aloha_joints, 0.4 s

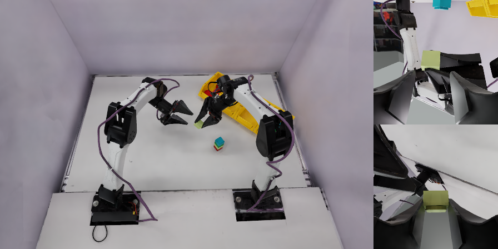R joints 19 109 94 -65 -42 41, 299 -63 179, -11 68 -73, -35 -71 -61, 31. L joints -23 132 113 -82 63 -80, 324 -7 174, -42 -78 -45, 89 -45 -6, 52. Camera -171 6 947, 51 -1 -86, -2 -100 0
[-0.396, 2.308, 1.967, -1.438, 1.092, -1.396, 0.55, 0.323, 1.905, 1.633, -1.140, -0.742, 0.710, 0.33]

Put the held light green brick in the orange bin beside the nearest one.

[-0.224, 2.345, 2.008, -1.547, 1.069, -1.322, 0.55, 0.098, 1.895, 1.735, -1.213, -0.508, -0.012, 0.00]
